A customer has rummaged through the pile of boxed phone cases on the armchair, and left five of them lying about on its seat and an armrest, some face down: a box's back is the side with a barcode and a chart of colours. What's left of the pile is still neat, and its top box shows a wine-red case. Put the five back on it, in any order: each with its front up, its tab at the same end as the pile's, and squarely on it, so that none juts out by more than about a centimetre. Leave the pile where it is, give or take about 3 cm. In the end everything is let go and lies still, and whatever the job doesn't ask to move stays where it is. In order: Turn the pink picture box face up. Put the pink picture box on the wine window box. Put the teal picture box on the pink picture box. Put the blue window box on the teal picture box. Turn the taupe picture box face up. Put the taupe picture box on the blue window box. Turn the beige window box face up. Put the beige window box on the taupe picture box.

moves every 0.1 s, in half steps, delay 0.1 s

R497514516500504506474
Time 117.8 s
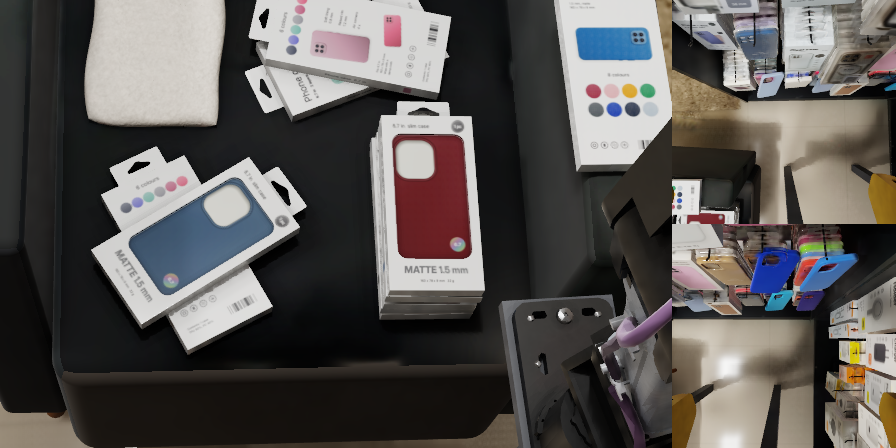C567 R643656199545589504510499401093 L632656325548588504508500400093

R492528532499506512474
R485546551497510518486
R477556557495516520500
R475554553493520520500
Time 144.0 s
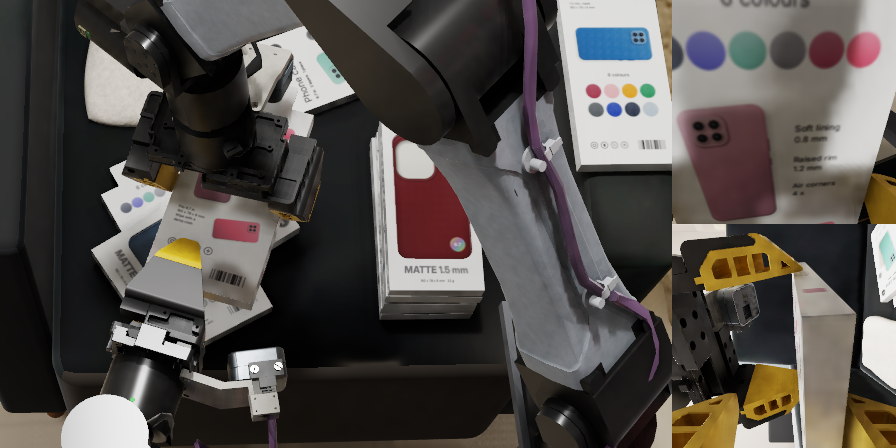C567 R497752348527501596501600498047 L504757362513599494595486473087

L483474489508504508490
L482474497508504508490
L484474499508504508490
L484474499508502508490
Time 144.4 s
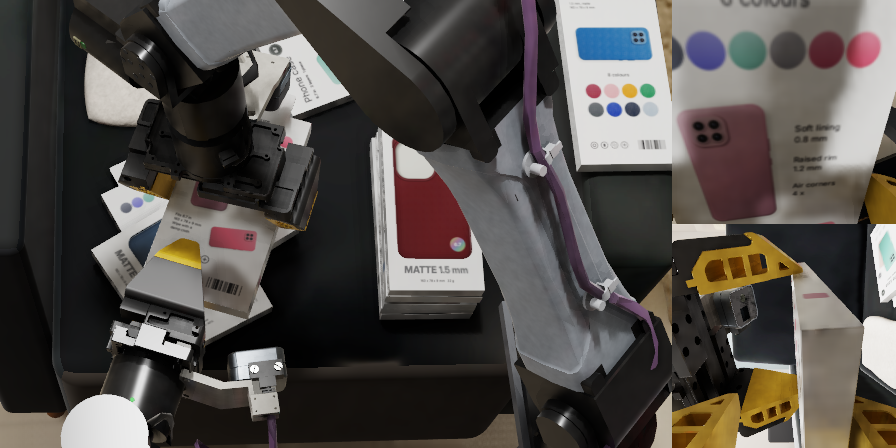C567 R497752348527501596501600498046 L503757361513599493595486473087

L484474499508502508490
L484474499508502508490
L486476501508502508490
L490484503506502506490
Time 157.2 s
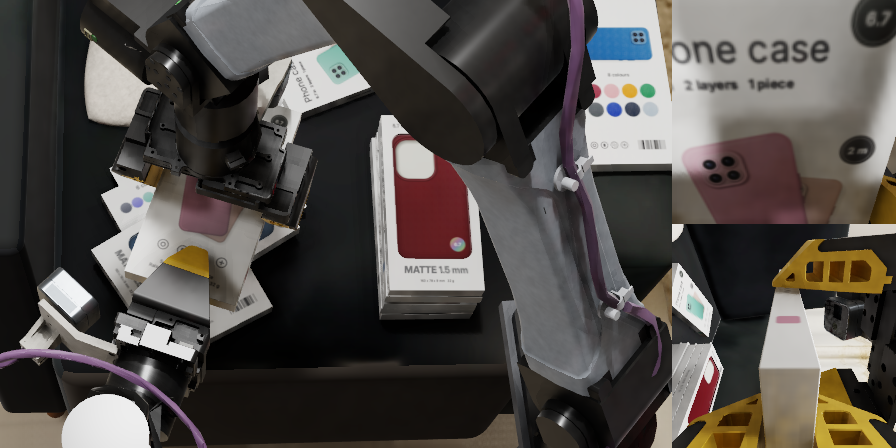C567 R498752348530500595501400500015 L501754361502600499596498471088

R496502502
R496502502
R496502502
hold
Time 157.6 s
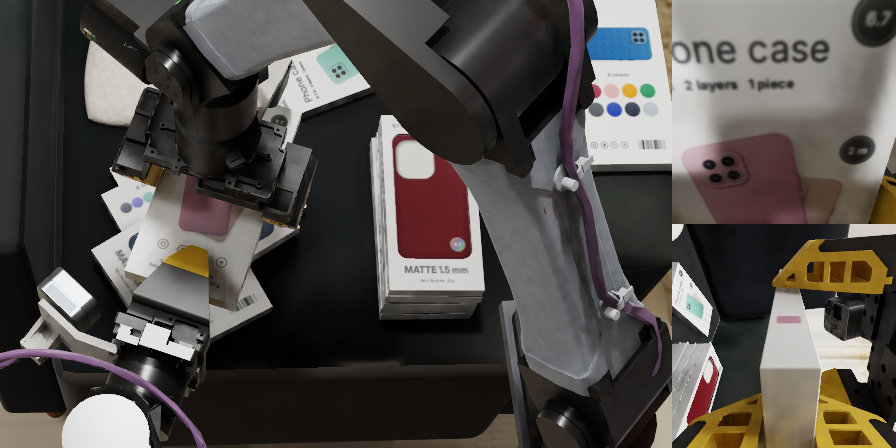C567 R498752348530500595500400500015 L501754361502600499596498471088

hold
R498502502498498498531
R498502500498498498531
R502502498500500506522
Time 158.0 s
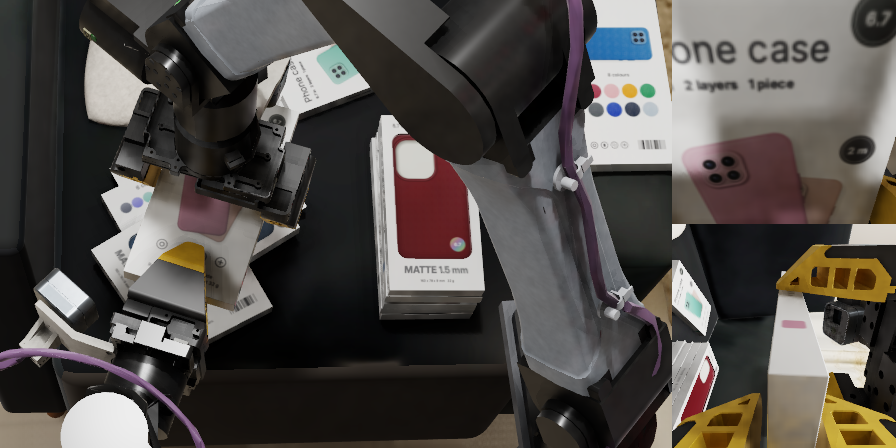C567 R497752349528501596494400503033 L500755361501600499596499472088

R508502494505504518500 L502496502
R512500495507506520500 L504496504
R512500495507506520500 L504496504
R510500495507506520523 L509496520
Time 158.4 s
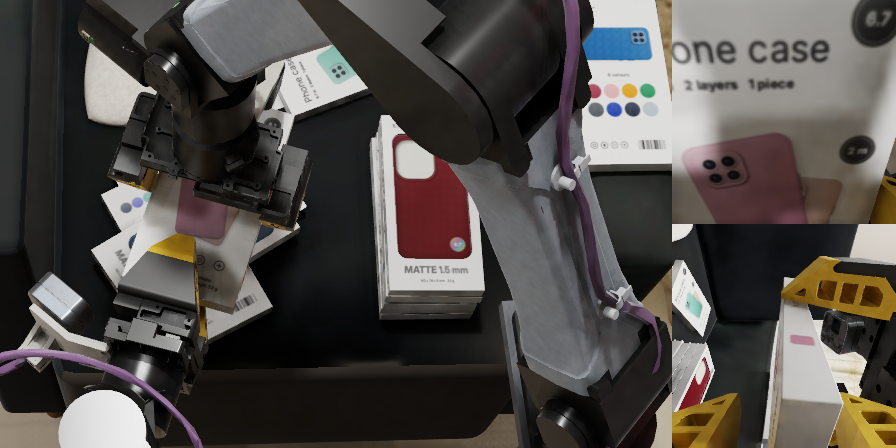C567 R496752349527501596490401504044 L500755361500600498596499474088

R508500496505504518523 L514496539
R508498496505504516512 L521496565
R508494498505504512500 L530498586
R504488500506504508500 L532500574
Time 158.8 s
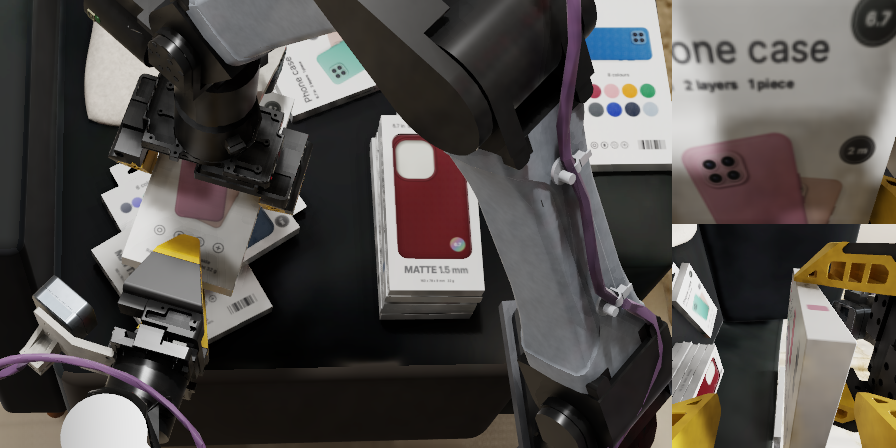C567 R497754348527503596495400504067 L500754366498600500596501472088

R500484502506502506500 L553512555496494494490
R498484502504502504500 L570522540494488492490
R498486502 L578530536494486492490
R496488498 L589538528496484494490
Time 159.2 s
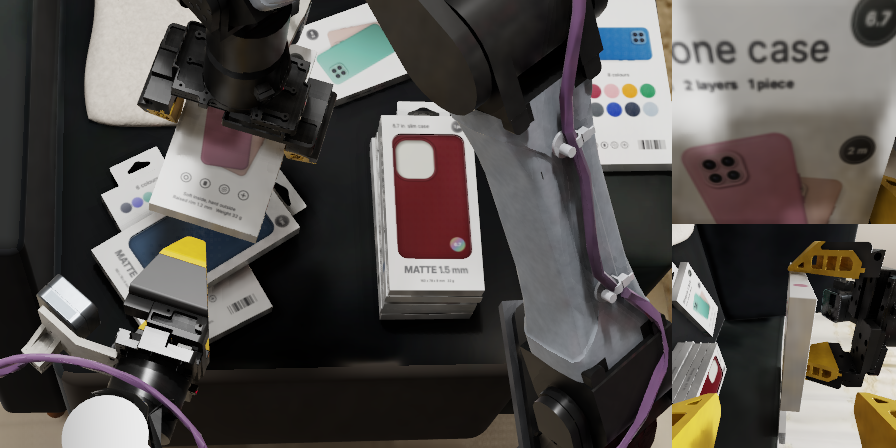C567 R497754348529502596498400503067 L506756377498600500596502473088

R494488492 L587544516498480494490
R493488488 L588548506500478496490
R487490479 L590554499500478496490
R481486473 L590554497500476496490
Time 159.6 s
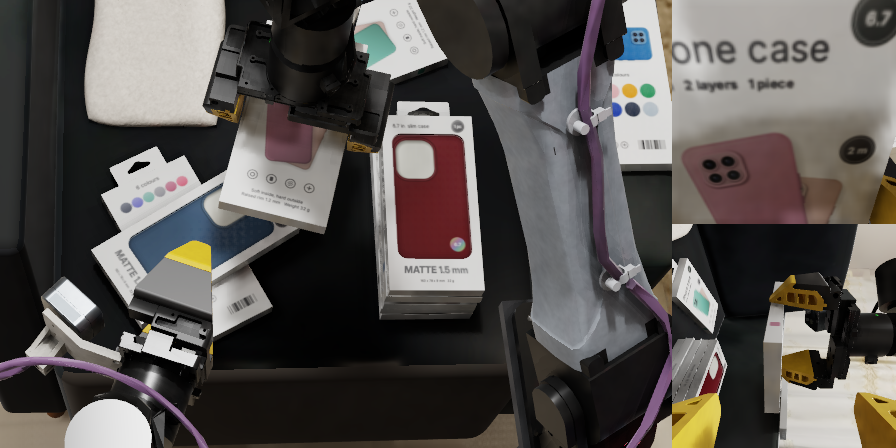C567 R499754347530502595498400503067 L518762380499600498598500480088

R476484467 L586552498502476496490
R472482463 L584552496502476496490
R472480459 L586552496504476496490
R476482459 L586552494504476496490
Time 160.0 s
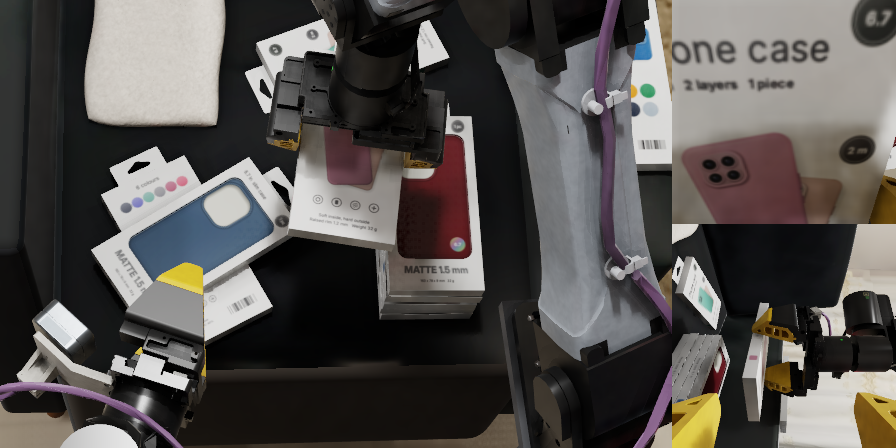C567 R497754342530502596498400503067 L530769379500600497599500489087

R480482461 L586554494504478496490
R482484465 L578552496504480496490
R483486471 L568546497504484496490
R485486477 L552536499504486496490
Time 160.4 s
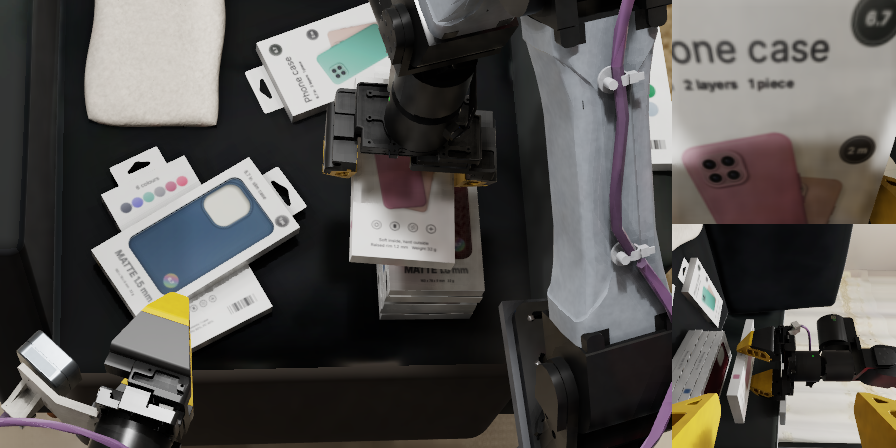C567 R495754336529502596498400502067 L542777377499600497600501497087

R489486485 L538532498504490494490
R490486492 L530532496504492494490
R490488496 L528532491502496494490
R490488497 L528528491
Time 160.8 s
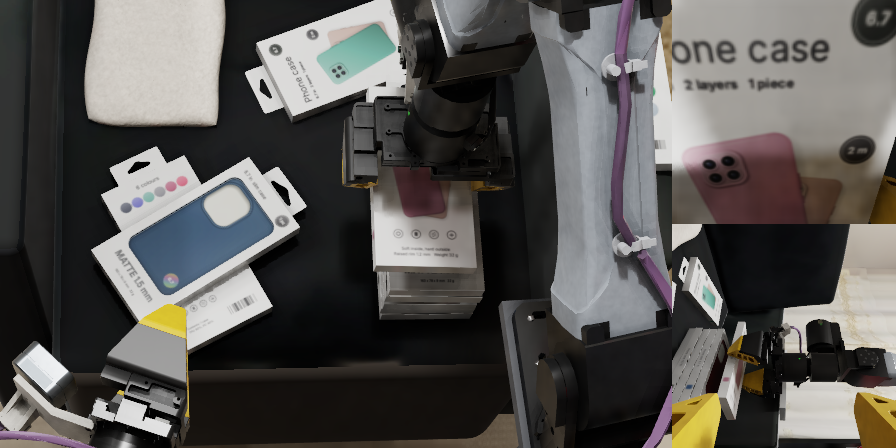C567 R494753335530501595499400502067 L546782378499600499600501502087

R490490497 L526522491
R490492497 L522520493
R492494498 L520522493
R494500498 L518522493
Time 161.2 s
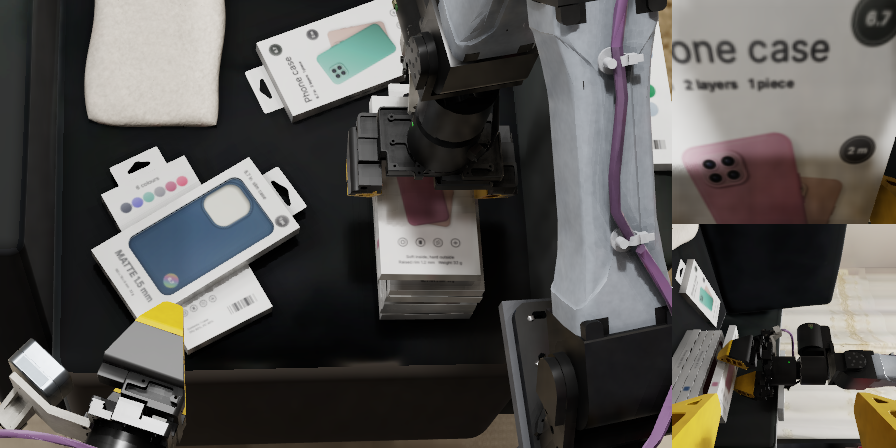C567 R493752335529501596500400501067 L547785377499600499600501503087

R498504498 L518520497
R500506500 L518514501
R502506500 L516508505
R502506500 L516504507
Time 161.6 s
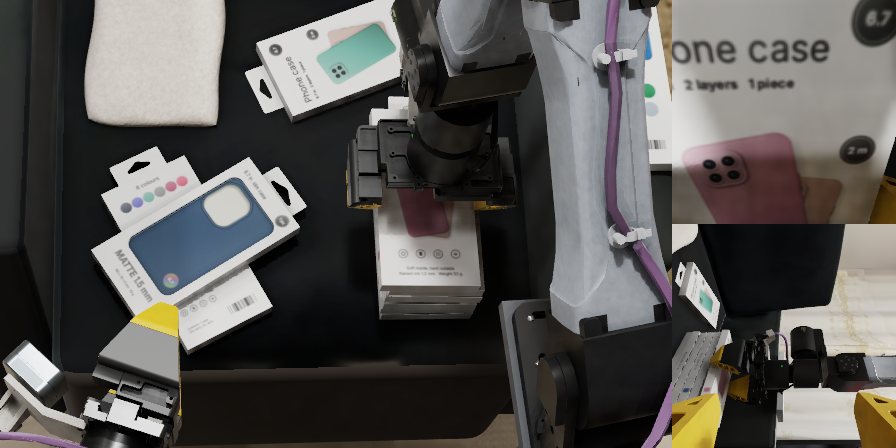C567 R493751334529501596500400501067 L547787376500600498600501503087

R502504500 L516504507
R502504500 L516504507
R502504500 L516502505
R502504500 L514502505
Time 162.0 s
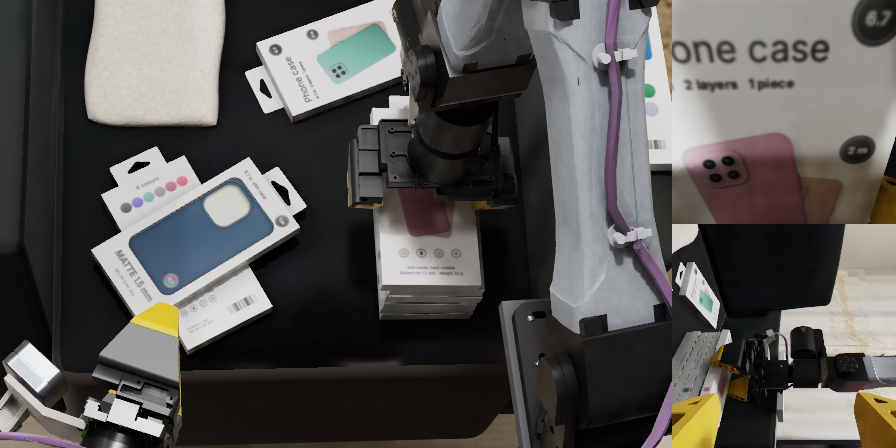C567 R493751334529501596500400501067 L547787376500600499600500503087

R500504500 L510502504
L504502502
hold
hold
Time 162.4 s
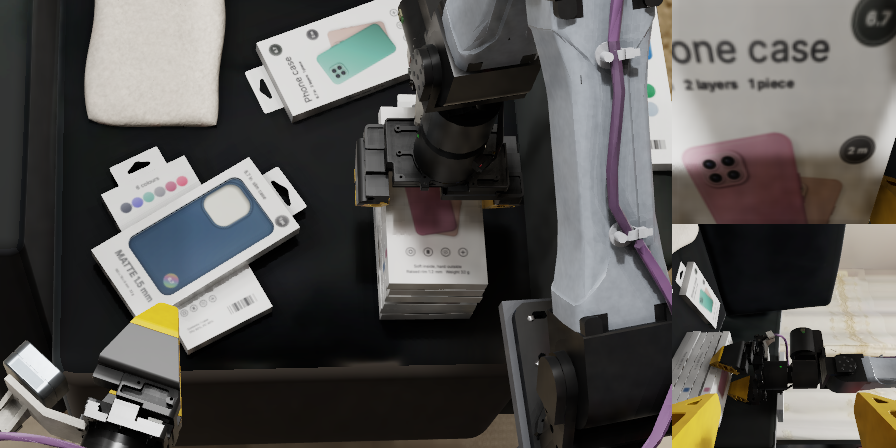C567 R493752334529501596500400501067 L549788377502600499600498502087

hold
hold
L500500500500500502514
L500500500500500502506
L500500500500500502505
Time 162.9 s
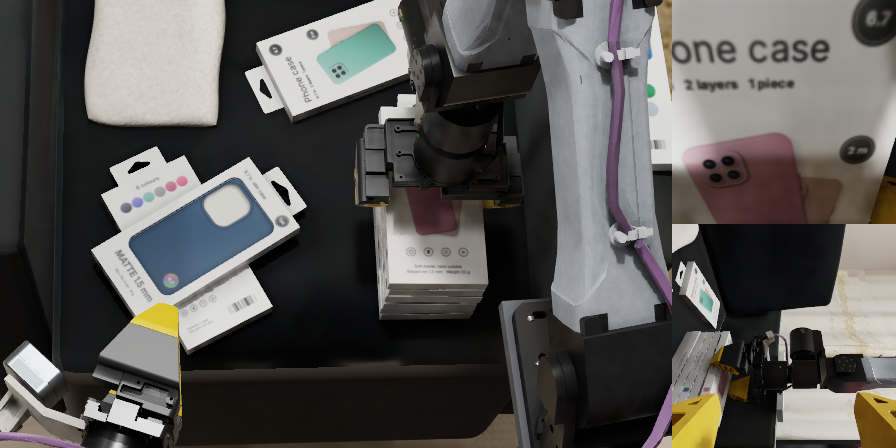C567 R493752334529501596499400501067 L549788377502600499600498503090

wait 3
L493482518506500502500
L488464539512500505500
L486448543512500505500
L482432547512500505500
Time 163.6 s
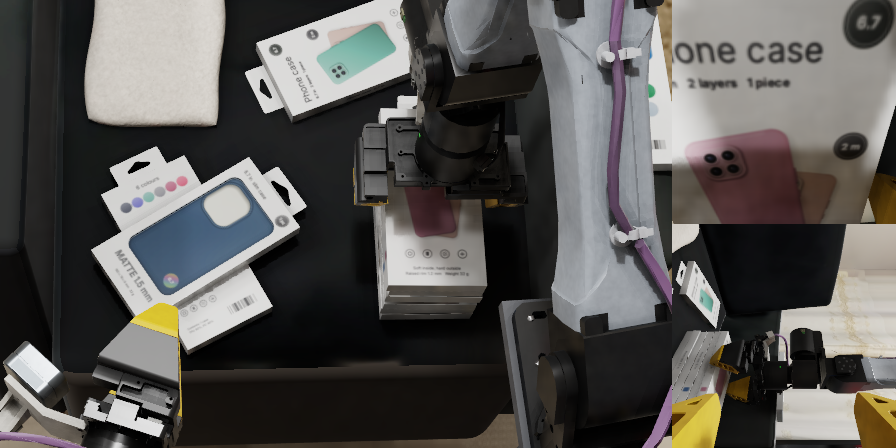C567 R493752334529501596499400501067 L549787377502600500600498503092

L469432565510488503500
L456444574506478502500
L461462556502478500500
L456472546498466500500
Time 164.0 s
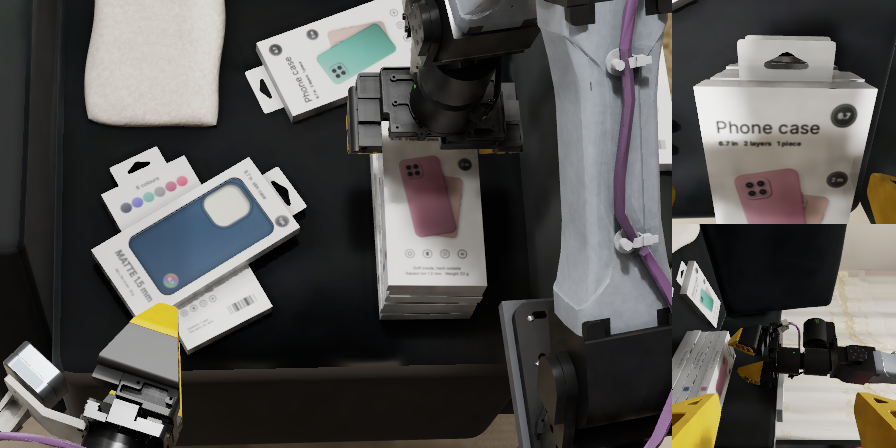C567 R493752334529501596499400502067 L547781387500600507600500505092

L454480534492456498500
L450486546492446496500
L445496549492442496500
L448508537488440495500
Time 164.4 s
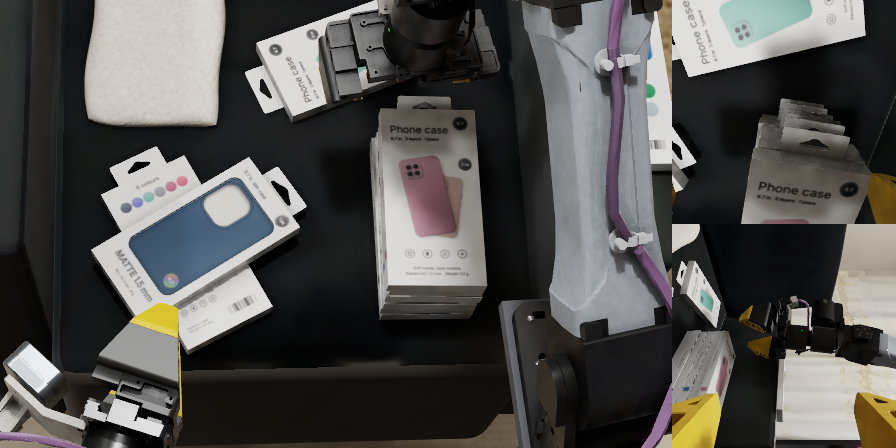C567 R493752334529501596499400502067 L540777402498599512597499525092

L451514528486438495500
L466512506486454495500
L466514504486458495500
L466516502486460497500
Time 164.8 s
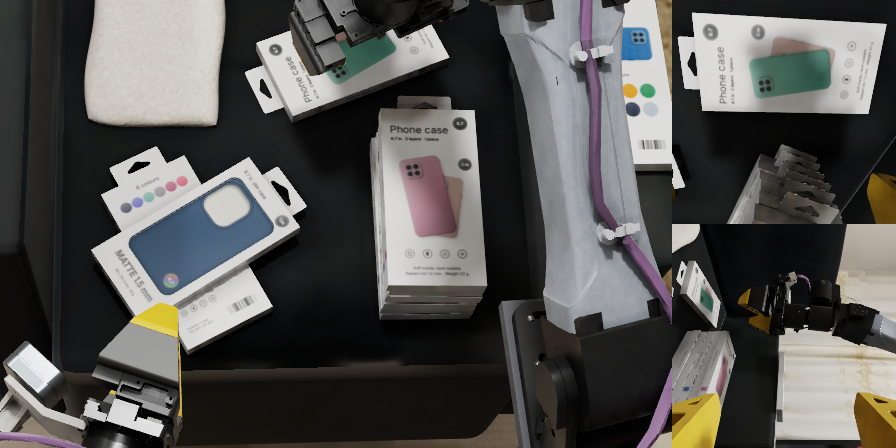C567 R493752334529501596499400502067 L534778412498599512588496548092

L463520510490460497500
L470514498490470499500
L475518489488476499500
L477520487488482501500
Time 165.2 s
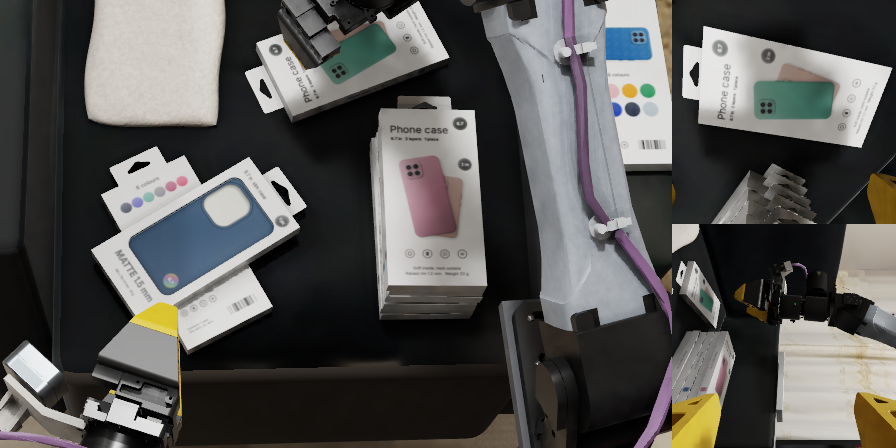C567 R493752334529501596499400501067 L532780417498599512580495560092

L475524487490484501500
L477522483490486501500
L475520485492486502500
L475518489492486502500
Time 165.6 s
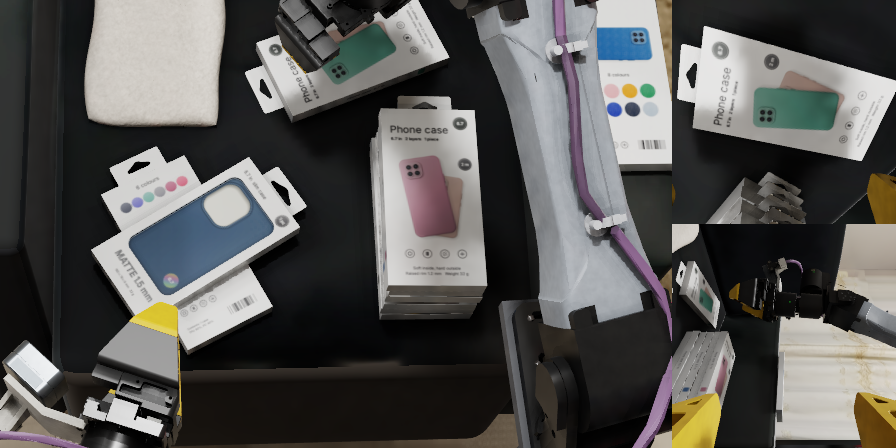C567 R493752334529501596499400501067 L531783418498599510576495565092

L474518491492488504500
L477516489492490504500
L479512483494444498500
L481508479494400494500
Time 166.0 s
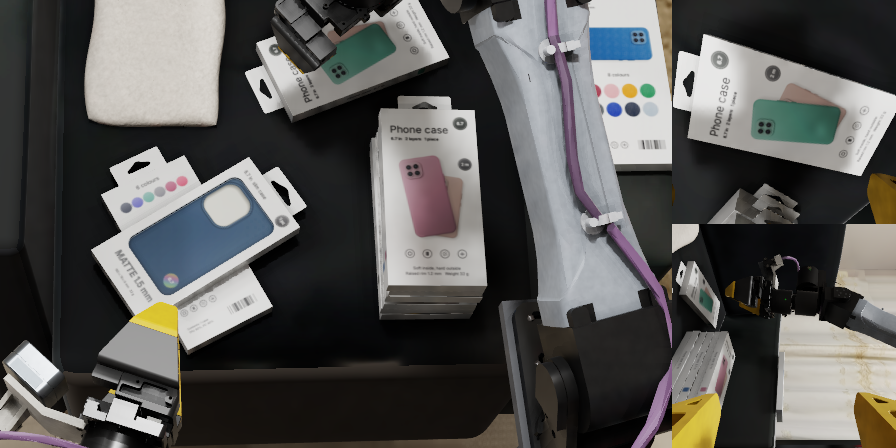C567 R493752334529501596499400501067 L530785419498599510572495569092

L481504479497364490500
L481504479497344488500
L481506479497334486500
L481504479497330486500
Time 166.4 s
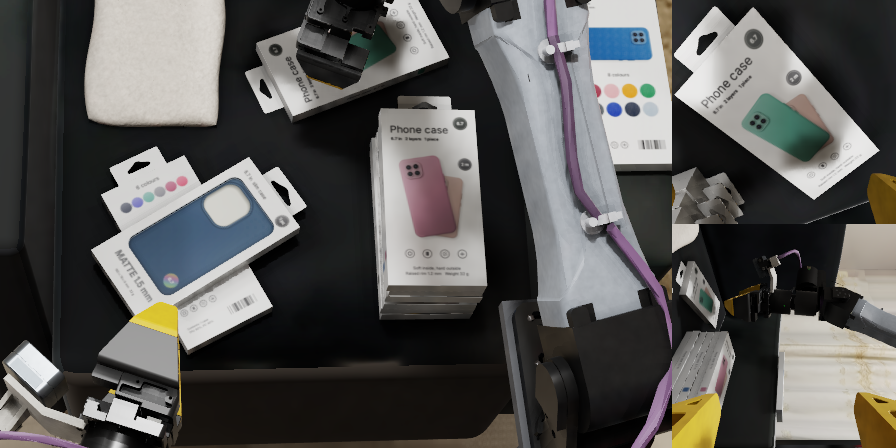C567 R493752334529501596499400501067 L530786419498600510522491597092

L481504479497374490500
L481506479494420494500
L481504479492456498500
L483504479492476500500
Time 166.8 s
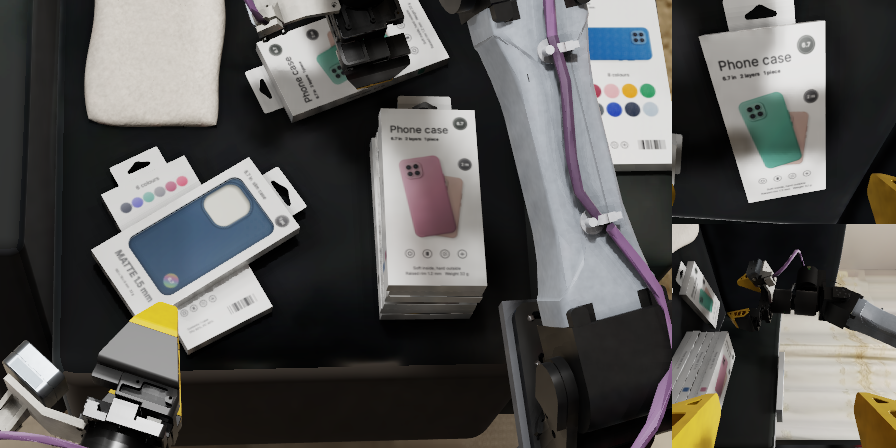C567 R493752334529501596499400501067 L530786419498600510466490594092

L483504479492486502500
L483506479492492502500
L485506479492494502500
L489504483494498502500
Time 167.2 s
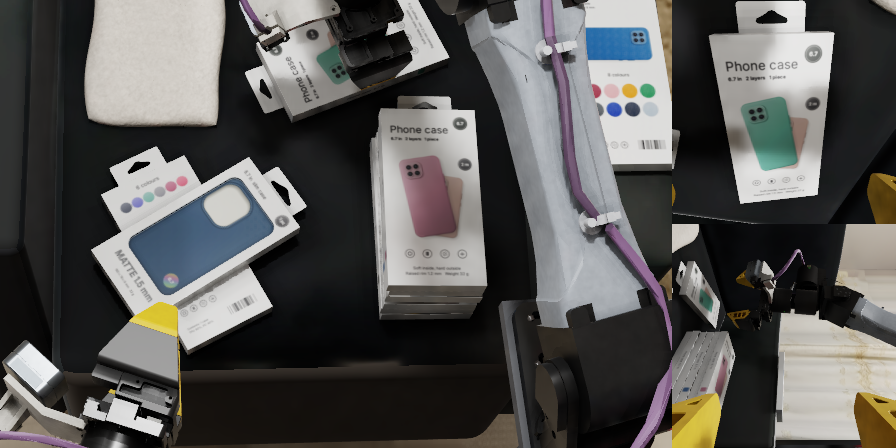C567 R493752334529501596499400501067 L529786418498600509459491591092

L495502490
L500500496
hold
hold
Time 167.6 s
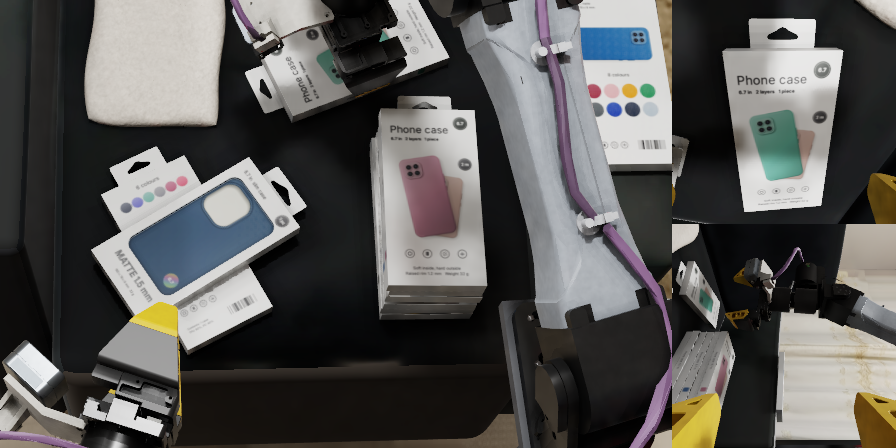C567 R493752334529501596499400501067 L528786417497600506457493590092

hold
L500518500
L496534500
L492554500
L488560501
L484552509
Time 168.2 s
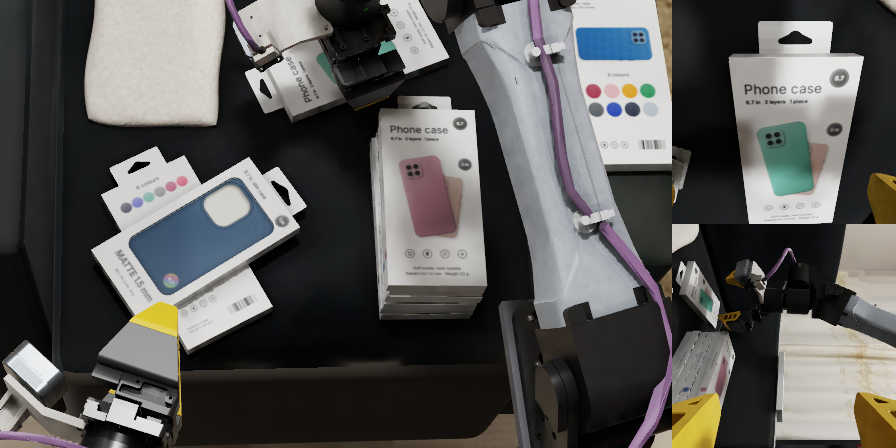C567 R493752334529501596499400501067 L528792415498600503457496590092

L483536517508502502500
L483524525510502504500
L485520525510502504500
L485518523510502504500
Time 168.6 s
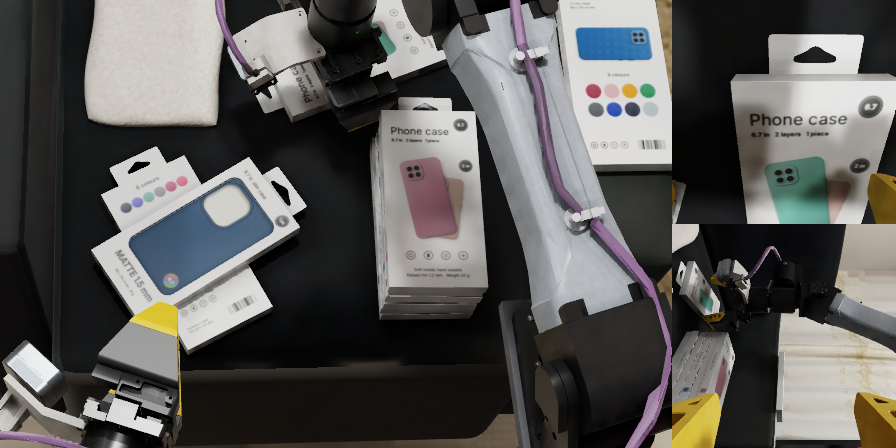C567 R493752334529501596499400501067 L527799414499600502457498590092

L487518519508502502500
L489516517508502502500
L487516517508502502500
L489516517508502502500
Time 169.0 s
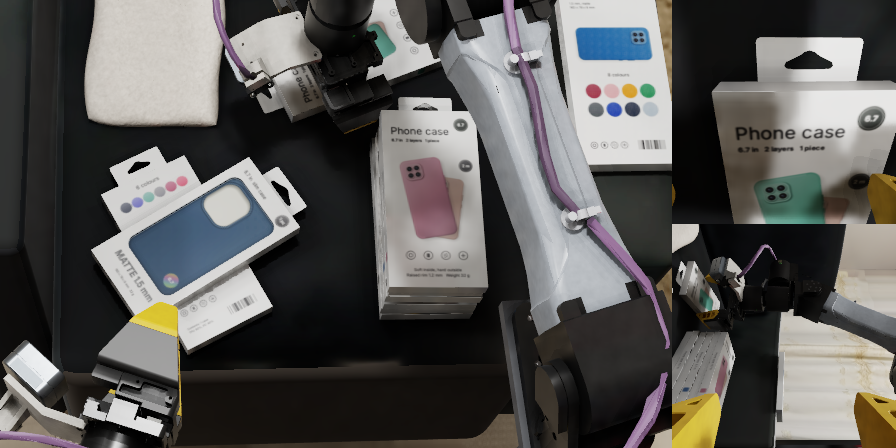C567 R493752334529501596499400501067 L526802414498600502457497590092

L489514519508504502500
L489508517508504502500
L489502515508502502500
L489498515508502502500
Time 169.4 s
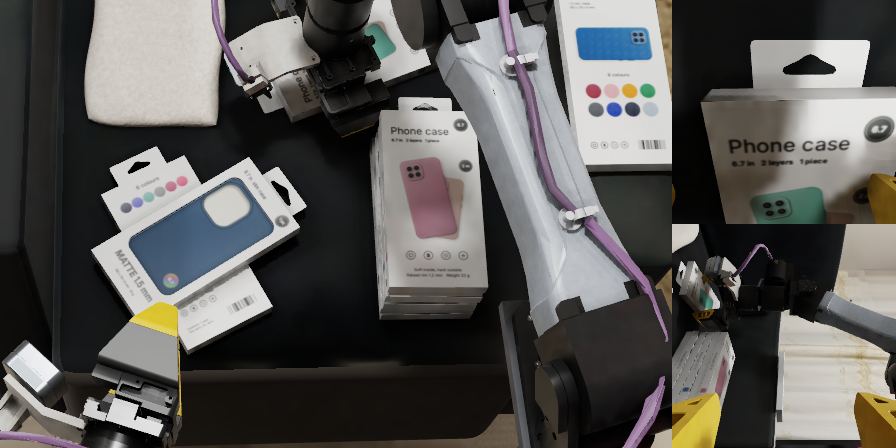C567 R493752334529501596499400501067 L526804415498600502457497590092

L491498516508502502500
L491498516508502502500
L493498516508502502500
L495500512
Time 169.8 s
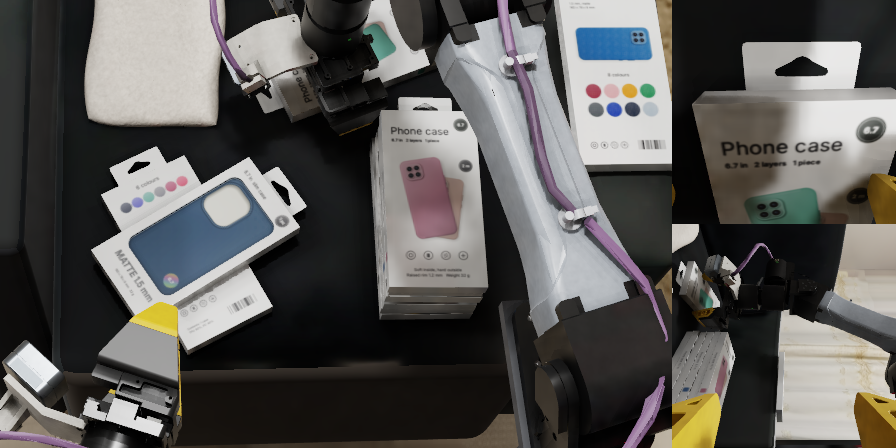C567 R493752334529501596499400501067 L526804416498600504458495591092

L498500506
hold
hold
L502500496
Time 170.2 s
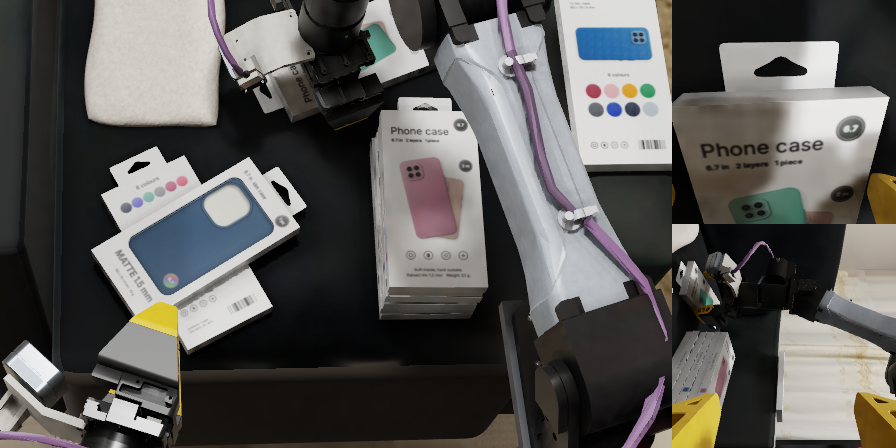C567 R493752334529501596499400501067 L525804417497600507458493591092

L502500494
L502500496
L502500496
L502500494
L502500496
L502500496
L502500496
L502500496
L500502504
L496502510
L495502514
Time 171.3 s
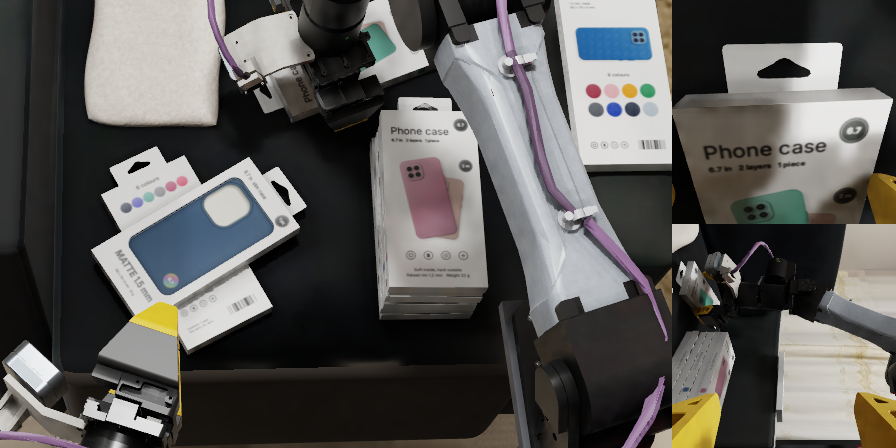C567 R493752334529501596499400501067 L525804417497600506458493591092

L495502514
L497504510
L500510502
L500514500
